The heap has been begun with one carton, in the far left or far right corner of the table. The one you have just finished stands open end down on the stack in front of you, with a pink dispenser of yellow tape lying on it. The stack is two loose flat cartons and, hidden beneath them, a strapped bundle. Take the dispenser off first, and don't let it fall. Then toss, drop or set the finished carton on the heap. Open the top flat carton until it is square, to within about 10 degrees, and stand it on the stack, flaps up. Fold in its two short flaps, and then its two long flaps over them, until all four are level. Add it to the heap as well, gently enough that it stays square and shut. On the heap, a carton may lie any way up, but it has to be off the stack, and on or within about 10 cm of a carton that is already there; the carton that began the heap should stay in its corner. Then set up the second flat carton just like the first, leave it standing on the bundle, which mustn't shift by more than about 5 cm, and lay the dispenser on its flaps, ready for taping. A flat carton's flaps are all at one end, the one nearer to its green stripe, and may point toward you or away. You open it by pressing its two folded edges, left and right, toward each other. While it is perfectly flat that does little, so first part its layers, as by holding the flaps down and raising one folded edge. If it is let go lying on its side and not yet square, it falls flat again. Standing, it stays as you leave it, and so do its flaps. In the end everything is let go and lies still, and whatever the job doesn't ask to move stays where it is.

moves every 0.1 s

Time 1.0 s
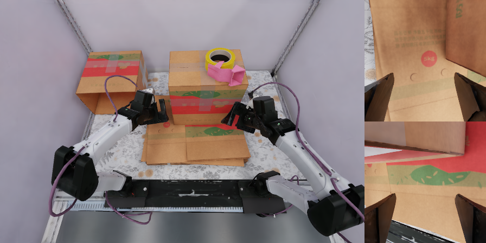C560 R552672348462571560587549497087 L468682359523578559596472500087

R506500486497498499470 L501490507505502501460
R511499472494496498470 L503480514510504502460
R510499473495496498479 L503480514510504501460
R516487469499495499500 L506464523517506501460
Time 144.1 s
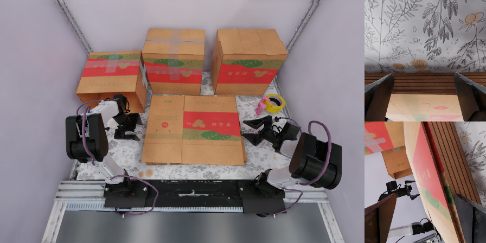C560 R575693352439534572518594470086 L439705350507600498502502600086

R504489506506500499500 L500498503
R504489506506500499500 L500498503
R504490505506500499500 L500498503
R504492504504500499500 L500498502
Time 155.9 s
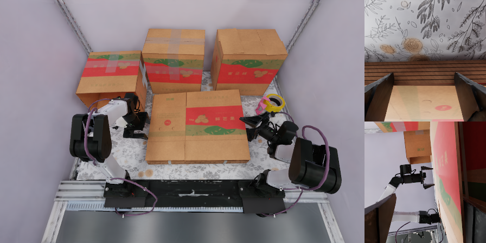C560 R565679351430513570509599490086 L450705351508600499502501600086

L498501499
L498501499
L498501499
L498501499
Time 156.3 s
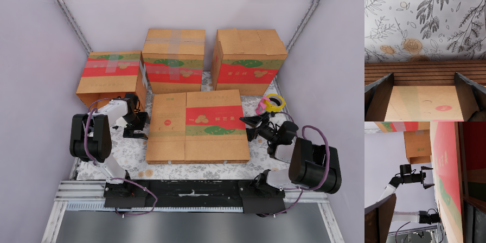C560 R565679351430513570509599490086 L450705351507600499503501600086

R499500499 L497493494496499501460
R500499498498499500500 L495485489494500501460
R500499499 L492471487492499501460
R500498499499499500500 L488461482490498500481
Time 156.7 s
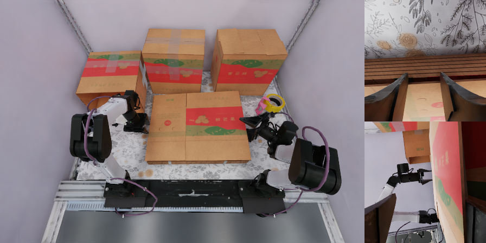C560 R565680351430514570509599489086 L450701353507600500505500600040

R499497500 L488465483491498500485
R499496500 L490460487495498500494
R499496500 L493457489499499499500
R499495500 L494452494502499499500
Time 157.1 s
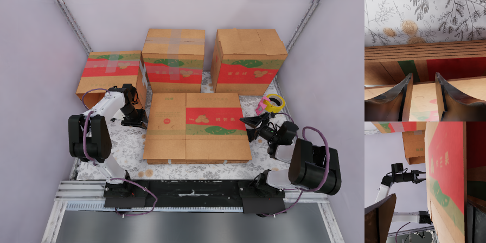C560 R565680351430515570509599489086 L449693354507600497508502600030

R499496500 L509458490506503497500
R499495501 L523469483508508496500
R499496501 L527481478507509496500
R498497500 L539487473506513495500
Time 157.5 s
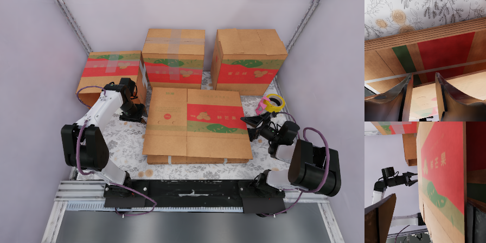C560 R567679352432515571511599490087 L451682356504599512514488598030

R495498498 L550492467504516491500
R492498496498497503500 L556494466501517488500
R488497494498495504500 L567492463501520484500
R484496491497492506500 L564492467498517481500
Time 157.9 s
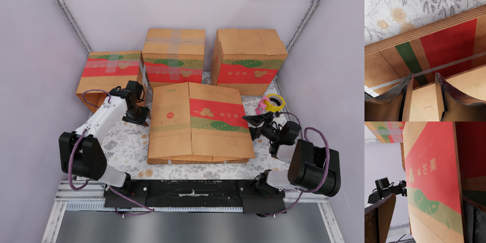C560 R569679354436515575514599492086 L457681352498598520527481595030

R482495489497490506500 L570491466499519479500
R486500489496493505500 L557495467497516481500
R487502489495493505500 L567500461496520481500
R487504490494494505500 L564505461493519481500
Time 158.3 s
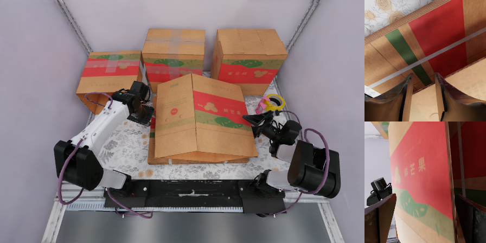C560 R569678353434513574514599494086 L461676352498595532533470589030

R487504490494494505500 L562509461489518479500
R487504490494493505500 L560514460484517478500
R487504490494493505500 L558518460482516477500
R487505490494494505500 L572516454485522477500
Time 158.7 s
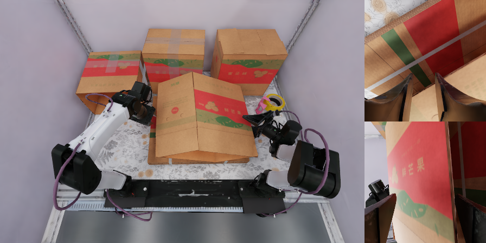C560 R569677353434513574513599494086 L462674352497593536535467588029

R487505490494494505500 L572516454484522477500
R487505490494494505500 L571515454484522476500
R486505490494493505500 L570517454481521474500
R486505489494493505500 L569519453480521474500
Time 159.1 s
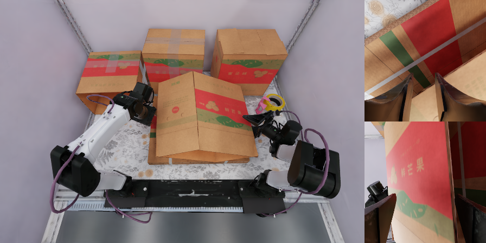C560 R569677354434513574513599494086 L462673353494591540537465586029

R486505490494493505500 L569520453479521474500
R486505489494493505500 L569520453479521474500
R486505489494493505500 L568520453479521473500
R486505489494493505500 L568520453479521473500
R486505489494493505500 L568520453479521473500
R486505489494493505500 L568520453479521473500
R485505489494493505500 L568520453478521473500
R485505490494493505500 L568520453478521473500
R485505490494493505500 L568520453478521474500
R500500500500500500500 L500500500500500500500
hold
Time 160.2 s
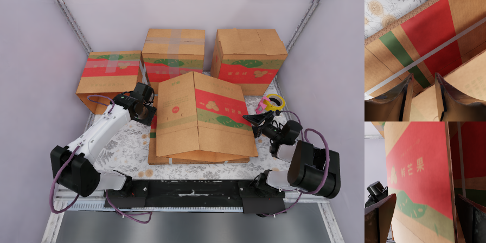C560 R569677354434513574513599494086 L462673353494591541537464586029

L499502501
L500502500
L501503500
L501503500
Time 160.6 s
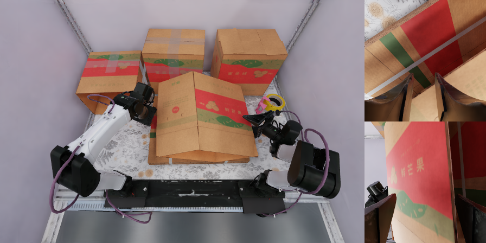C560 R569677354434513574513599494086 L462673353493591541539464585029

L501503499498499497500
L502509498495496493500
L503516497491494488500
L501524497488491485500
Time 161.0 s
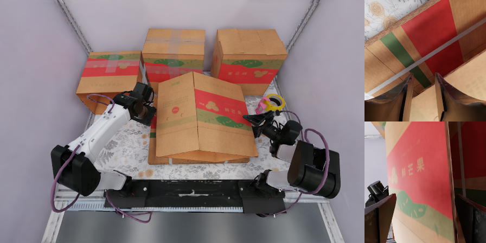C560 R569677354434513574513599494086 L462674353495592539538466586029

L500530496485488483500
L499534496485486483500
L500535497485484482500
L502535498485484481500
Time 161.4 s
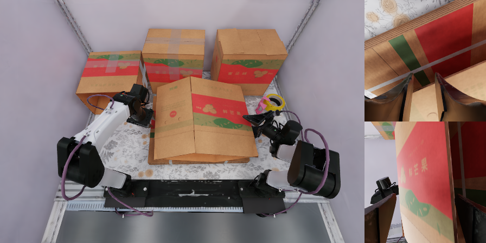C560 R569677354434513574513599494086 L459683352500597524526476594029

L503533498485483481500
L504533499486483481500
L504531499487483481500
L505529500488483482500
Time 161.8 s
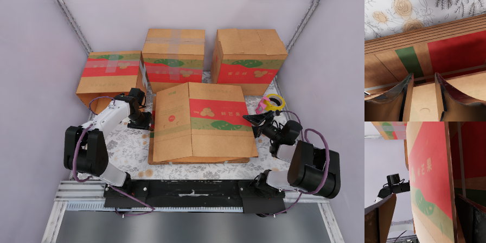C560 R569677354434513574513599494086 L458692351506599512514488598029

L506526500488484482500
L507517500492487486500
L506513499493488487500
L504511496494489489500
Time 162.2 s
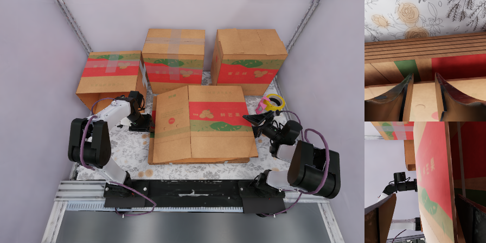C560 R569677354435513574514599494086 L458699351514599503505496600029

L503512495493490489500
L502511494493491490500
L500507493494492492500
L497503491496492493500
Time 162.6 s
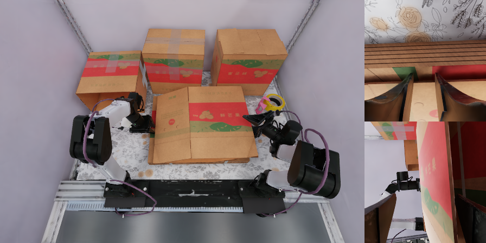C560 R569677354435513574514599494086 L458702351518598500502499600029

L494501490496492494500
L492501489496493495500
L489501487496494497500
L490501487496494499500
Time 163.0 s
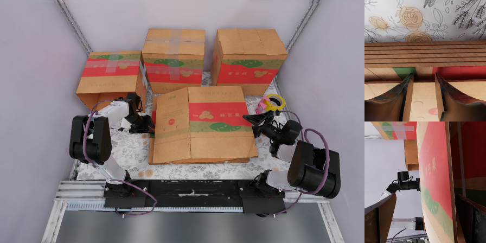C560 R569677354434513574514599494086 L458702351522598500500500600029

L490501487496495499500
L490501488497495500500
L490501488497495500500
L490501488497495501500
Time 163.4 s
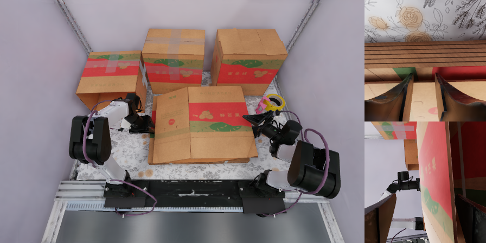C560 R569677354434513574514599494086 L458702351523597501500499600029

L490501488497495501500
L492501489496495501500
L493501492496496501500
R502500501 L494501495497497501500
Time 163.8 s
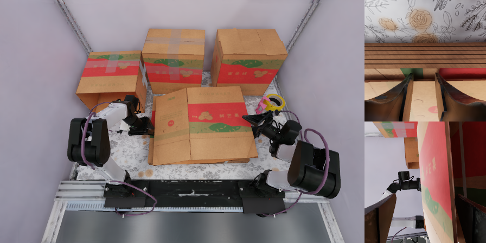C560 R568677353433513573513599494086 L457702349524597500498501600029

R502500501 L495501497498497502500
R503501502 L496501499499498502500
R503501502 L497501499
R503500502 L497501500
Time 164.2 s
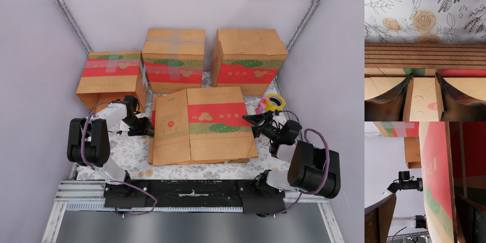C560 R568677353433513573513599494086 L457702348524597499497502600029

R503500502 L497501500
R503501502 L497501501
R502501502 L497501502
R502500502 L498501502
R501500501 L498501502
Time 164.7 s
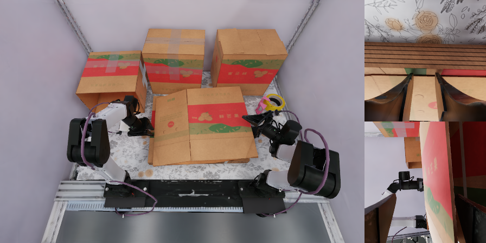C560 R568677353433513573513599494086 L457702347524597498496503600029

R502500501 L498501502
L499501502
L499501502
L499501502
L499501502
L499501502
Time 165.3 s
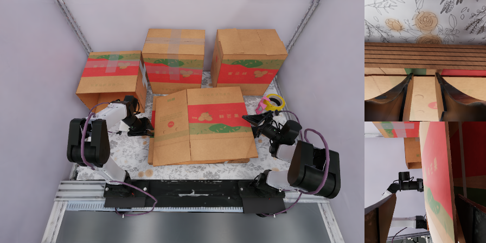C560 R568677353433513573513599494086 L457702348523597498496503600029

hold
hold
R499507497493497498500 L499503500500500501540
R497515493485494496500 L500505500500499501540
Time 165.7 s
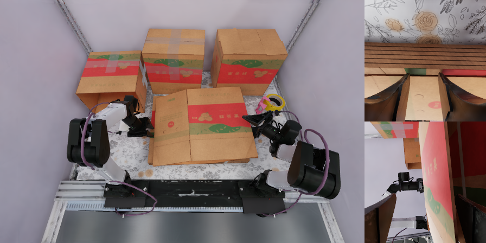C560 R568678353434514573513599493086 L457701348523597498496503600039

R497513495483491494500 L500507498500499501540
R497510495484489493500 L501509497499499501520
R497508495484488492500 L502512495499499502516
R497506494483487491500 L502514494498499502506
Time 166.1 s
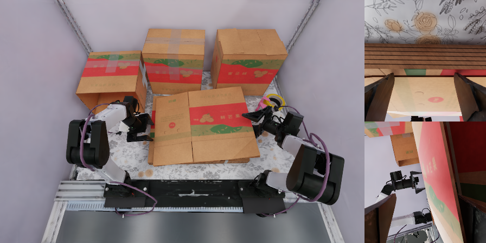C560 R570678355430530566522596480086 L457702348523597501495501600086

R498505496482487490500 L502517492497499502500
R498505498481486490500 L502519490496498503500
R494503497481489491500 L505519489495500502500
R490500496483492491500 L508519488495501500500
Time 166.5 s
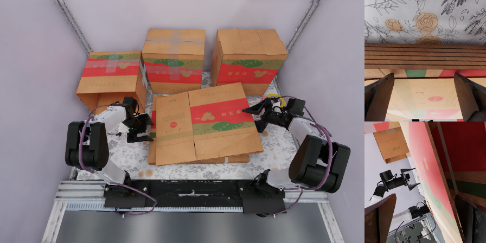C560 R571676359430546554535589470086 L457702348523597502492500600086

R485498493484495492500 L510518489495502500500
R483496494485497493500 L512518489495503499500
R481490497485503493500 L510518489495503500500
R481482500485508493500 L507518489495503502500
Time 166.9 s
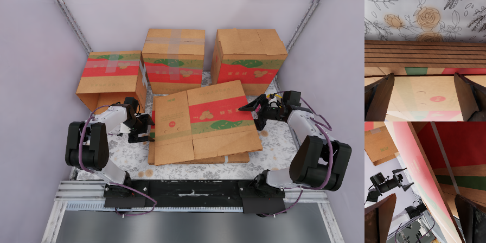C560 R568675359435559548544581461086 L458702347525597502492500600086

R479472501487515494500 L503519489494503503500
R475463501489520496500 L502519489494503504500
R471465496491521502500 L502519489494503505500
R467470490492521507500 L501520488494502506500
